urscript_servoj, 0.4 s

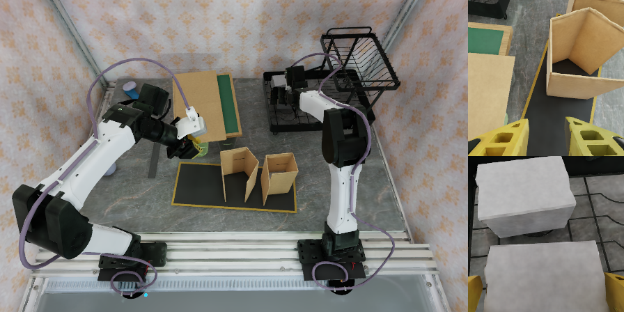R joints 9 129 96 -15 9 9, 581 -234 75, 69 -4 -73, -6 -100 0, 95. L joints -19 82 72 -54 36 48, 267 94 217, 11 -67 -73, -98 -20 4, 30. Camera -131 -2 854, 49 -1 -87, -2 -100 0
servoj([0.1520, 2.2429, 1.6743, -0.2553, 0.1557, 0.1545]) # right
rq_move(3) # right
servoj([-0.3285, 1.4321, 1.2632, -0.9486, 0.6263, 0.8340]) # left
rq_move(176) # left

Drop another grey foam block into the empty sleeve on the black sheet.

servoj([0.1474, 2.2481, 1.6859, -0.2497, 0.1626, 0.1433]) # right
rq_move(0) # right
servoj([-0.3270, 1.4012, 1.2752, -0.9668, 0.6379, 0.8404]) # left
rq_move(173) # left
